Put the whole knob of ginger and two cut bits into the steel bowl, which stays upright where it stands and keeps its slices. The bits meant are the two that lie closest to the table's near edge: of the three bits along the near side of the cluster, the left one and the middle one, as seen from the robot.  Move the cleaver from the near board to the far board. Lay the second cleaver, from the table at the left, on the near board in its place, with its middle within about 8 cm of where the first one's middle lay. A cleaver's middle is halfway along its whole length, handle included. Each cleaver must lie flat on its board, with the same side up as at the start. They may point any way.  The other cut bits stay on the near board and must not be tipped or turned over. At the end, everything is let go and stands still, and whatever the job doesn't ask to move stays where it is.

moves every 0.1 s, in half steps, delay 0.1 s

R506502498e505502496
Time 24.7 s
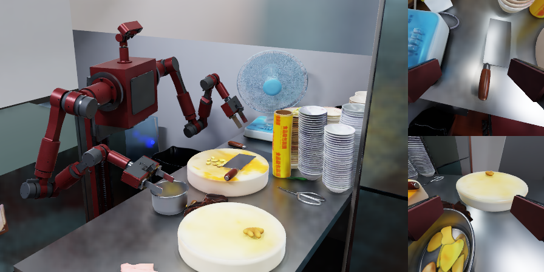C520 R462678610588533465463501407092e335700644 L554681800553582478462500408092e493693835

R524518495503498501500e517506489 L502496499
R550526490504494500500e538512475 L502496499
R573532483506492500500e558514461
R594534477506490500500e575514448
R608536470504490500500e587510437
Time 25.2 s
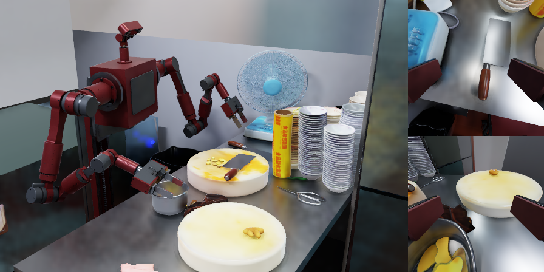C520 R474682606589534470466505406092e345702637 L554681800553582478462500408092e493693835

R620534461503490501500e597504429
R625532451501492504500e606494424
R627526439501494504500e610484422
R624518427500496504500e607474421
R616510418498498505500e605464422
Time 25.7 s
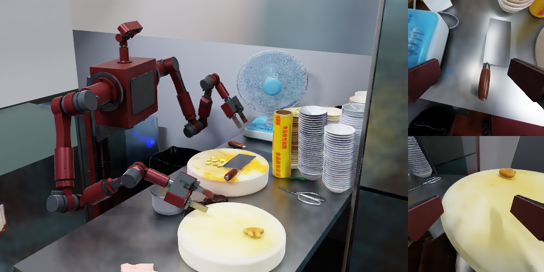C520 R506689593590536477473506404092e370700617 L554681800553582478462500408092e493693835

R604502407496502506500e596456425
R590496400496506506500e587450431
R575490399496508506500e575448439
R561486406498508505500e562450449
R544486419497506503500e547458461
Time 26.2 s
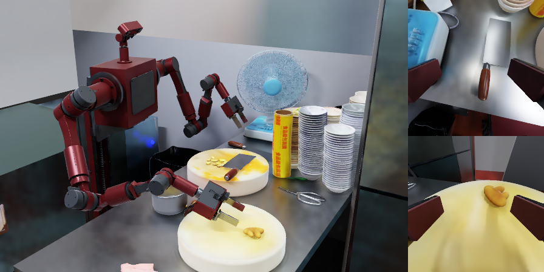C520 R530687567588539472469502405092e392689599 L554681800553582478462500408092e493693835

R530490437497506503500e532468473
R516498464e518482487
R507504491e507496497
R501510504
R500512506
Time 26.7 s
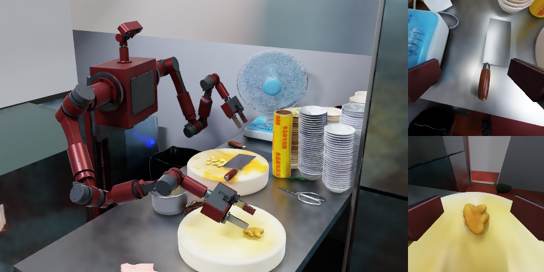C520 R535683555586540468465500406092e400682593 L554681800553582478462500408092e493693835

R502512506
R502512506
R501512504
R501508504
R501504502
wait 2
R505514502505500513484
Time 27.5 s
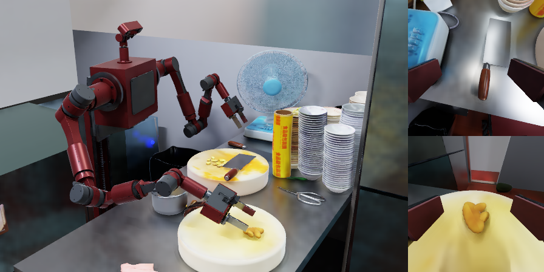C520 R535684555586540468465500406092e400681593 L554681800553582478462500408092e493693835

R509524501512498525484
R512522498513498529494
R510520498511500528500
R506510500504500518500
R506510500506500515500
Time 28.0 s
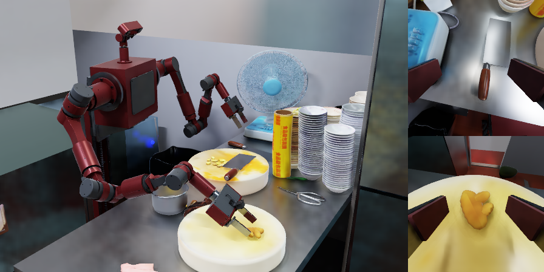C520 R537690555575560473466501406078e410675591 L554681800553582478462500408092e493693835

R507518497508500521500
R507512497507500519500
R506510498506500517500
R506514498506500517500
R508512499506500517500e544476515
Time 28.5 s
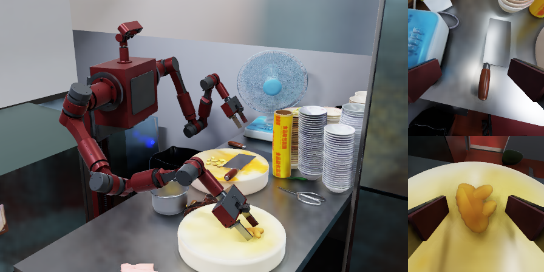C520 R538695554564574477466501406077e420668591 L554681800553582478462500408092e493693835

R506508500504500511500e537484518
R503506503
R501508502
R500506500501500502460
R500502500500500500460
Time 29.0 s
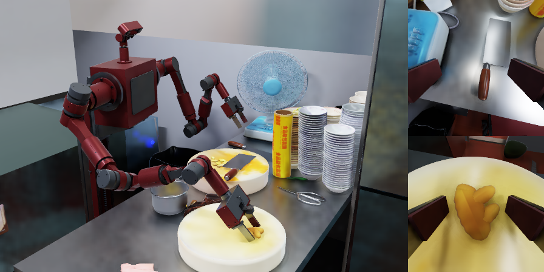C520 R539695554559578479466501406066e425665593 L554681800553582478462500408092e493693835

R500500500500500500460
R498502501500500500460
R498502501500500500460
R498502501501500502460
R500490500
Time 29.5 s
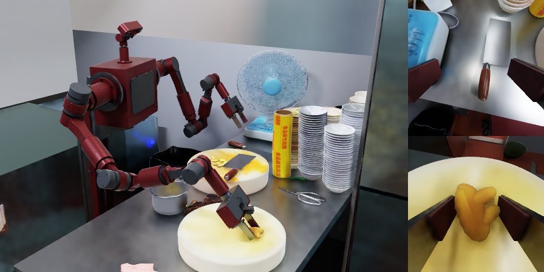C520 R539696554559578479466500406054e426665593 L554681800553582478462500408092e493693835

R500478500
R500472500
R500472500e510498509
R502482499e508502510
R503494501
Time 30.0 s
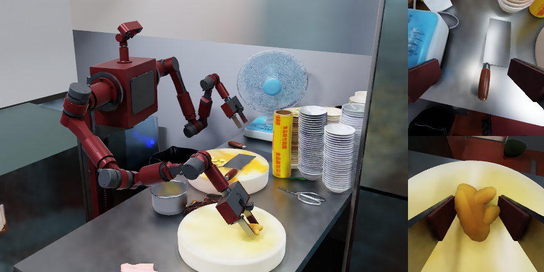C520 R539692554558579479466501406054e427664593 L554681800553582478462500408092e493693835

hold
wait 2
R499498509e498504501
R494490536506498500490e496506501
R488480571511496502490e496506501
R477474603515492505490e495508504
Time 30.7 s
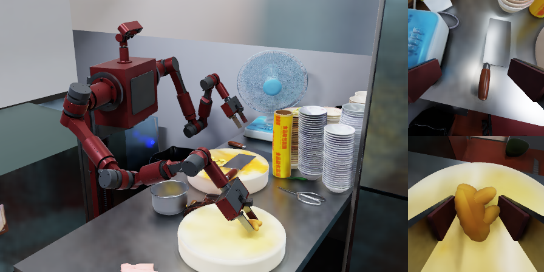C520 R538690559558579482466503406054e427664594 L554681800553582478462500408092e493693835

R462472630518488508490e495512504
R441474650520486514490e494512507
R420478661516484520490e494512507
R396484661511482524490e492514507
R373492651507480525490e489516506
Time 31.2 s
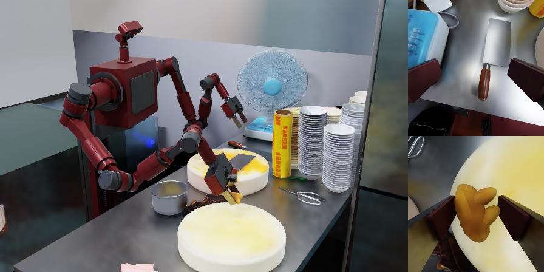C520 R522683597548588501476515404054e426667595 L554681800553582478462500408092e493693835

R360500632502480527490e489516506
R353508609494482530490e492514507
R354512583489484528490e494512507
R366512557488488524490e491512505
R385510535486490520490e493510505
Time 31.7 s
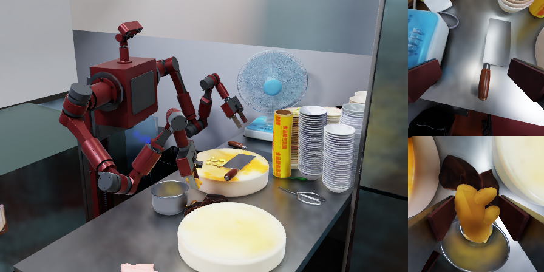C520 R485684627524597504488508401054e424671597 L554681800553582478462500408092e493693835

R415508519489492515490e497506503
R452506510493496509490e496504501
R482502503e498502501
hold
hold
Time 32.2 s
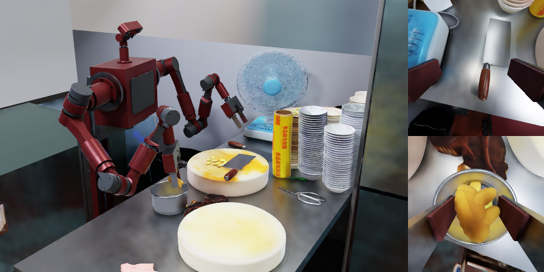C520 R470686630514599498492499400054e422673598 L554681800553582478462500408092e493693835

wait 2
R503524501e482512498
R503578503e447538496
R498616501e418554497
R490598497e428542497
R493546498e465518498
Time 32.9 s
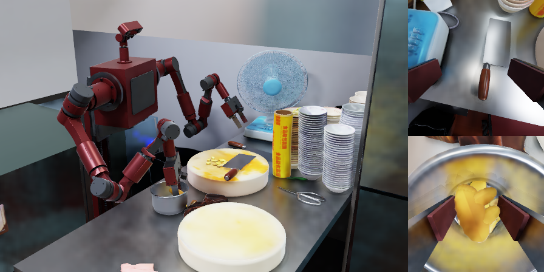C520 R470702632514599499493500400054e414679598 L554681800553582478462500408092e493693835

R497510499
hold
hold
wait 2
R500500500500500500514
R500498500500500500513
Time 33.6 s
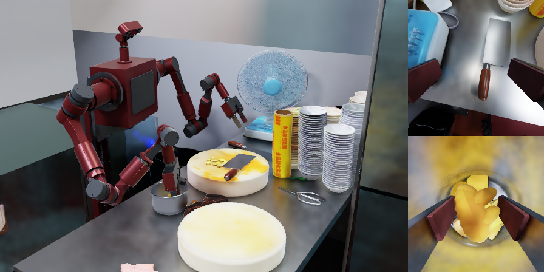C520 R469706632514599499492500400056e410681597 L554681800553582478462500408092e493693835

R500486500500500500508
R502476499
R502474499
R501474502
R501472502500500500466
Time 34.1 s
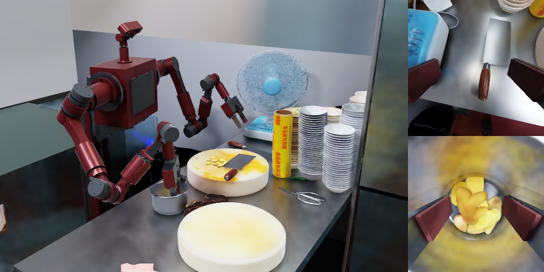C520 R469702631513599498492499400068e412679597 L554681800553582478462500408092e493693835

R500472500500500500466
R500472500500500500488
R500472500
R500474500
R500474500
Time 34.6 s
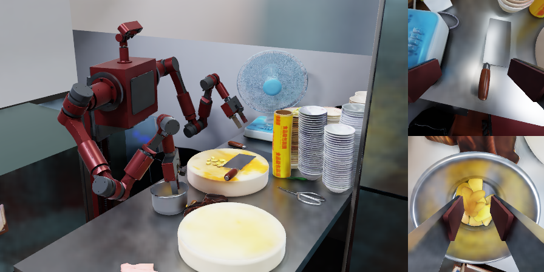C520 R469694631513599498492499400035e417676597 L554681800553582478462500408092e493693835

R501472502
R503472501
R502484499
R500496500
hold
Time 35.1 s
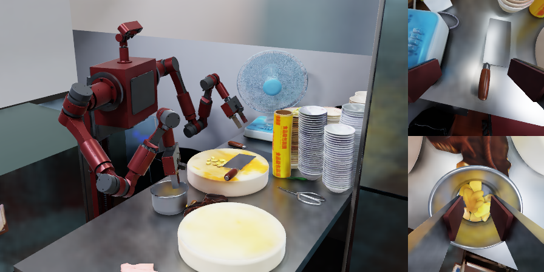C520 R470689631514599498492499400035e422674598 L554681800553582478462500408092e493693835

hold
R510500509e507502508
R537498531506502498500e529504532
R569496564510502498500e554506565
R593496598511502500500e577504601
R604498628511500502500e588498631
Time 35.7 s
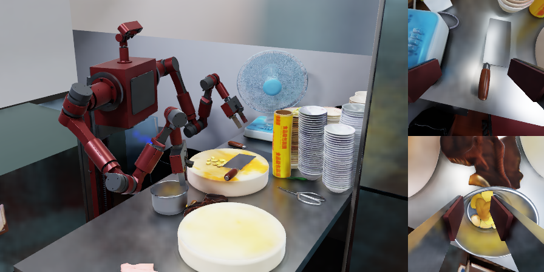C520 R480689640514599503490504401035e429674608 L554681800553582478462500408092e493693835

R602500652508498505500e586490654
R588500670505496509500e579480669
R566500680500494511500e565470677
R542500679496490512500e544464674
R522500665492486512500e527460661
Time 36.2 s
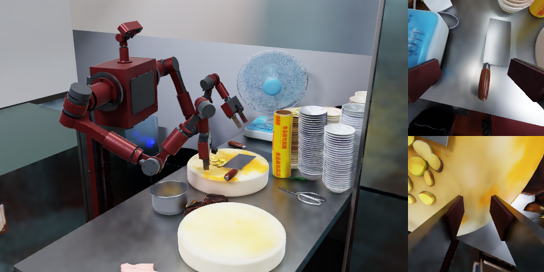C520 R502689681507600507492507401035e448670647 L554681800553582478462500408092e493693835

R504500642488488509500e513462636
R494498609489490506500e502470602
R494498564495492504500e499482560
R497498525e498494522
hold
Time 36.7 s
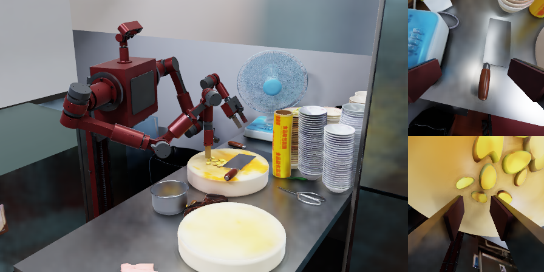C520 R503689709500600500501500400035e451663675 L554681800553582478462500408092e493693835

hold
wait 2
R498508494
R496516491
R496514491497500499500
R500514496
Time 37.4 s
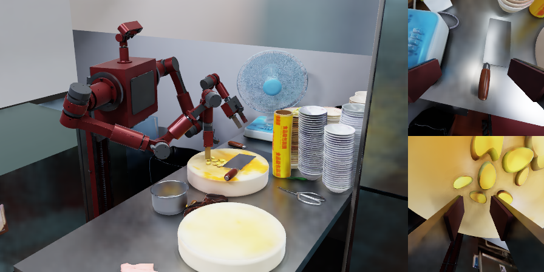C520 R503690708500600500501500400035e450664675 L554681800553582478462500408092e493693835

R502516499
R500516500e487512516
R500508500e487510518
R498506501
R498506501
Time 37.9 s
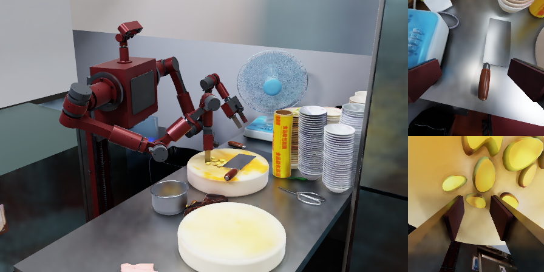C520 R503694707500600499500499400035e448667676 L554681800553582478462500408092e493693835

R500506500500500500466
R500502500500500500466
R500500500500500500478
R500500500500500500478
R500500500500500500478
R500488500
R500478500
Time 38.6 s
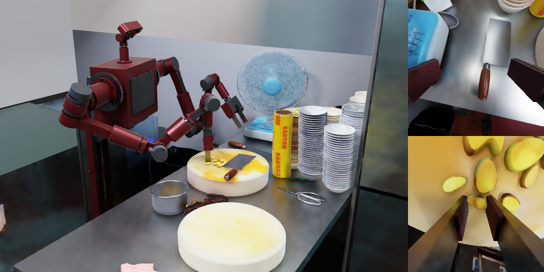C520 R503694707500600499500499400023e448667677 L554681800553582478462500408092e493693835

R502474499
R500472500e504488516
R500484500e499494515
R499496503
hold
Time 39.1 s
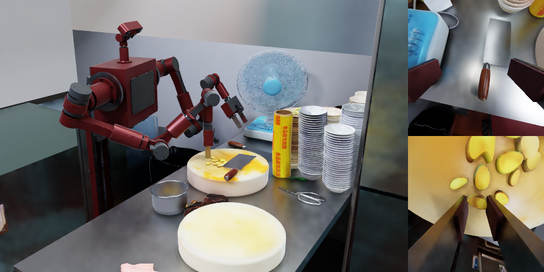C520 R503689707501600499500499400023e449664678 L554681800553582478462500408092e493693835

hold
R500498496e500502500
R504492483500506496490e497504499
R507484467501514491490e494508500
R505478451500520489490e490512502
R503474435500528489490e488514502
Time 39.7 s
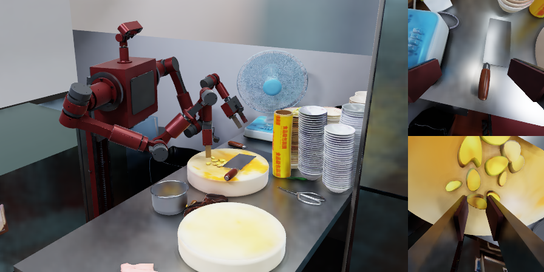C520 R504686702505600499494500400023e448666679 L554681800553582478462500408092e493693835

R496474416500536489490e485516501
R485476399500544489490e483518500
R470484387501550491490e481522501
R453492381502554495490e480522499
R435500379504560499490e480520499
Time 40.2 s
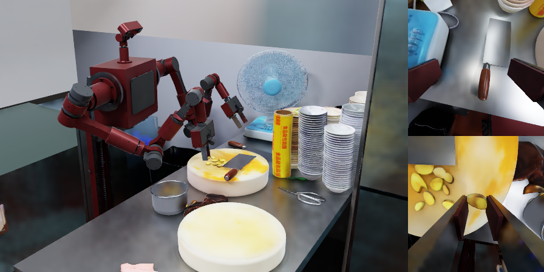C520 R500680677513599496457502410023e444670679 L554681800553582478462500408092e493693835

R419508383505562502490e480520499
R407516394507562506490e480520499
R397522409509560507490e480520499
R396524428510556509490e480518499
R403524447508550510490e484516497
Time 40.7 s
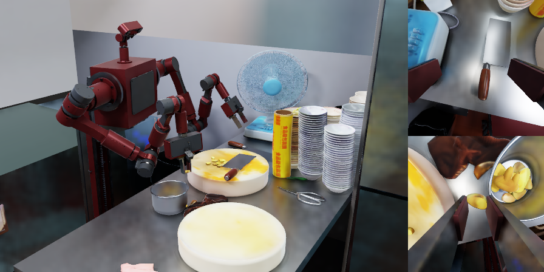C520 R476684649507600496415504447023e439675679 L554681800553582478462500408092e493693835

R417520463507542508490e487514499
R437516475507530506490e489510500
R463510486503518503490e494506500
R488504496501506502490e497502499
hold
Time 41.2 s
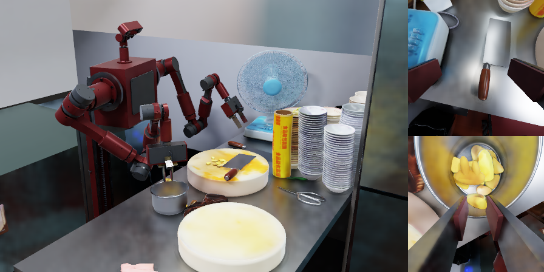C520 R460688641501600500404501473023e435678679 L554681800553582478462500408092e493693835

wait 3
R499524498e485510510
R500578496499500503490e449530534
R502618499e424540552
R501602508502500499490e434530546
R499548509e468514523
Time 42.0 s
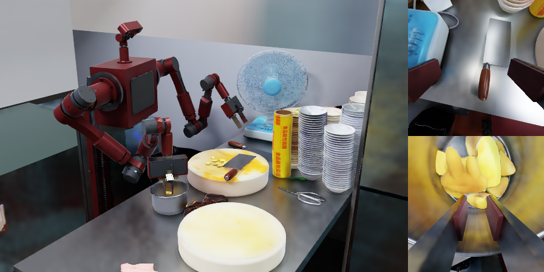C520 R460704640500600499403499474023e427683684 L554681800553582478462500408092e493693835

R499510503
hold
hold
hold
R500498500500500500514
R500496500500500500511
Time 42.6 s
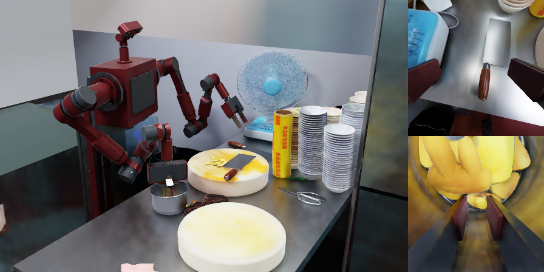C520 R460708641500600500403500474026e423685687 L554681800553582478462500408092e493693835

R500486500
R500478500
R502474499
R500472500
R500472500500500500489
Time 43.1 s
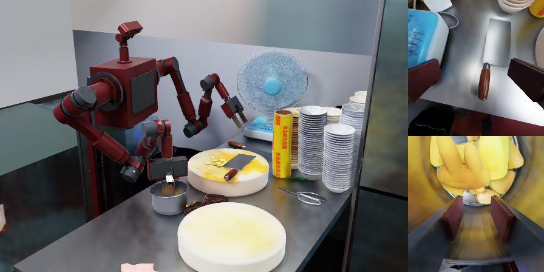C520 R460703642500600501404500474035e426683685 L554681800553582478462500408092e493693835

R502474499500500500489
R501474497500500500495
R499472498
R500472500e520480507
R500472500e522476513
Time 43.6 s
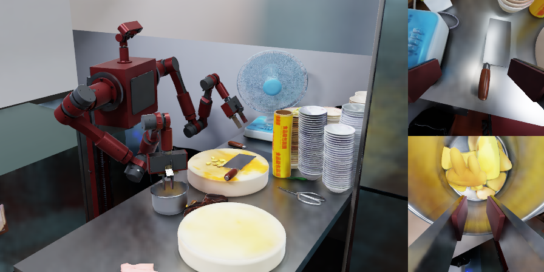C520 R460696641500600500404500474025e430681682 L554681800553582478462500408092e493693835

R501472502
R500474500
R500474500
R502472499e521470516
R502484499e515476522
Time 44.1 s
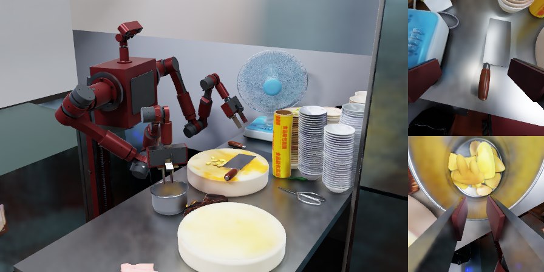C520 R460689641500600500404500474025e435677683 L554681800553582478462500408092e493693835

R501494504
hold
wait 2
R507500502e501500502
R525498510500498500500e503494507
R552496523498494501500e506486515
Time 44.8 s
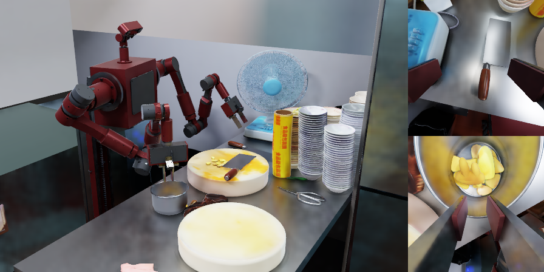C520 R462688642500600500403500474025e437673685 L554681800553582478462500408092e493693835

R577494539497492499500e510480522
R595494558497490499500e512472525
R606492577497488499500e514468531
R610492598499486498500e515464533
R607494618501488497500e513462534
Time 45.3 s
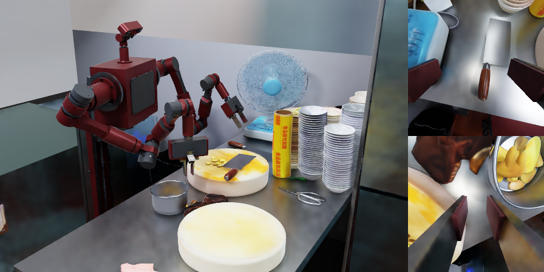C520 R484687656500600498406500467025e440667691 L554681800553582478462500408092e493693835

R598496634501488497500e510460537
R584498642499488498500e507462536
R565500644500492500500e506464534
R546504639503494501500e503466531
R528508626503494501500e502472527
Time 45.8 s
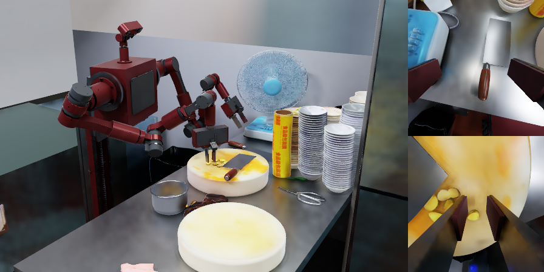C520 R507687691501600499408501460025e442658700 L554681800553582478462500408092e493693835

R514508606e500478522
R506506579501498502500e500482517
R502504546e502488510
R502502516e501496504
hold
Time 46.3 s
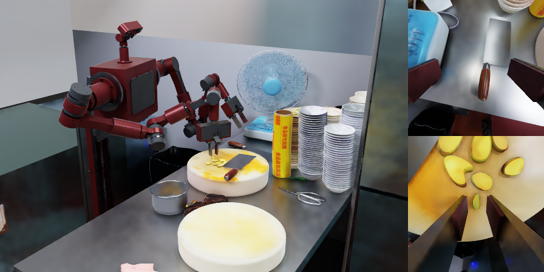C520 R510689712500600500409500458025e442653704 L554681800553582478462500408092e493693835

hold
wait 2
R497508503500498500500
R494516507
R492516507
R497516503
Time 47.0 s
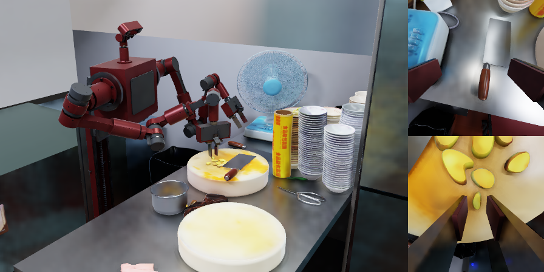C520 R509690713500600500409500458025e441654705 L554681800553582478462500408092e493693835

R500516500
R500516500
R498510501
R500508500
R500508500
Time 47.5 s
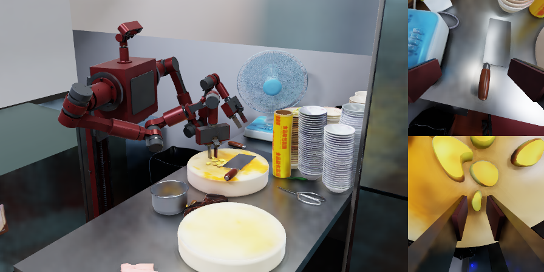C520 R509693714500600500410500457025e440655705 L554681800553582478462500408092e493693835

R500506500500498500476
R500502500500498500476e503504492
R500500500500500500489
R499500498500500500489
R500500500500500500489
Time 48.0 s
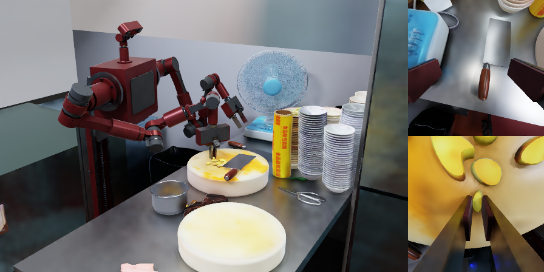C520 R509694714501600500410501456012e440656705 L554681800553582478462500408092e493693835

R500490500
R500478500
R500472500
R500472500
R499484498
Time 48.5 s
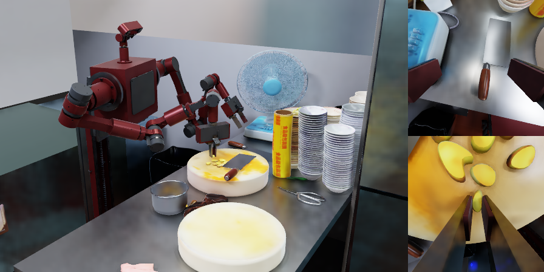C520 R509691713500600500410500457012e441655704 L554681800553582478462500408092e493693835

R500496500
hold
hold
R501498491e503500497
R498496467e503506490
R493494432e502516482
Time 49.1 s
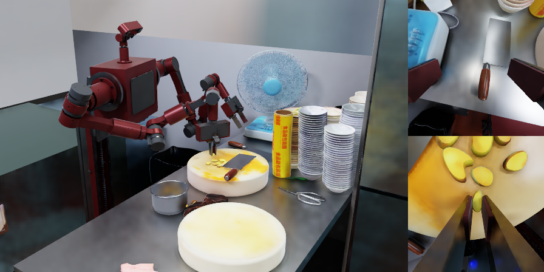C520 R509688712501600500410501456012e442655704 L554681800553582478462500408092e493693835

R486494401498504501490e501524474
R476494379497506499490e501530468
R459494364498508501490e497536465
R438496354499510503490e495538459
R420500355499510503490e493542458
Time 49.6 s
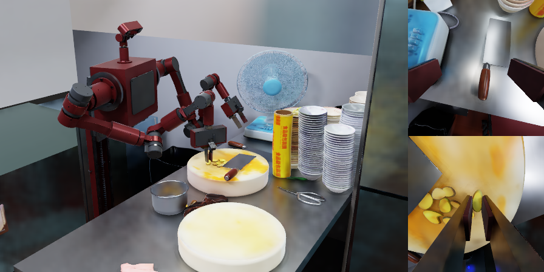C520 R502686683501600499409500459012e442661697 L554681800553582478462500408092e493693835

R406502365498512501490e487546456
R396504379501514502490e486544456
R393506397503514501490e486540456
R394504418502512499490e483538461
R404504438502510499490e483534466
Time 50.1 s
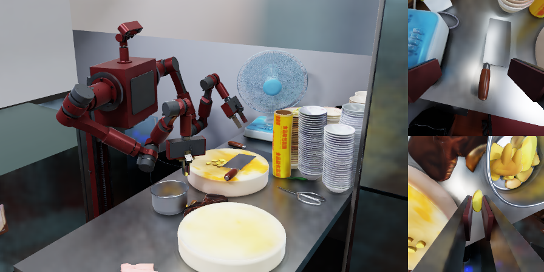C520 R476687651500600499405500467012e439671686 L554681800553582478462500408092e493693835

R421504455502510499490e485528471
R441504469499508498490e488520479
R466502483e491514488
R487502494e496506495
hold
